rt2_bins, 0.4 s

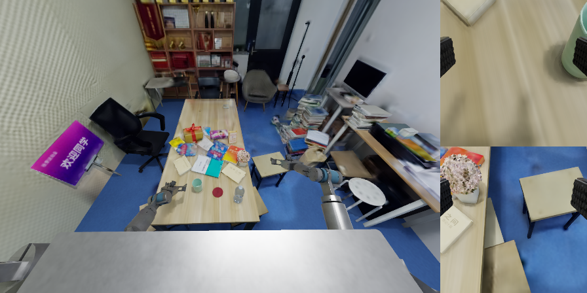R 631 -394 386, 75 1 -66, 1 -100 -1, 92. L 590 299 140, 68 -13 -72, -23 -97 -4, 92. Base. Camera 51 0 1121, 69 -1 -72, -1 -100 0

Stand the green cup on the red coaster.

0 128 128 128 128 128 128 3 117 56 109 123 126 112 4 128 128 128
